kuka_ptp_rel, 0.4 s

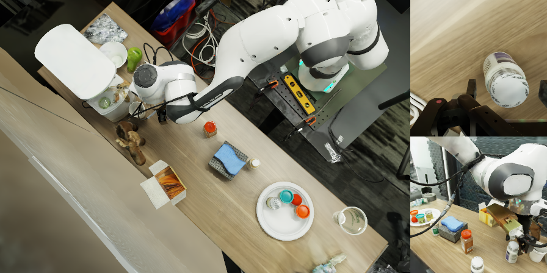R joints -6 32 -18 -102 12 132 -4, 610 -248 77, 0 1 -100, 44 90 0, 66. Camera 677 96 1165, -12 -15 -98, -78 62 0

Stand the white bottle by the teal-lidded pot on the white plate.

PTP_REL {A1 -0.01, A2 -0.04, A3 0.01, A4 -0.05, A5 -0.02, A6 0.02, A7 0.01}
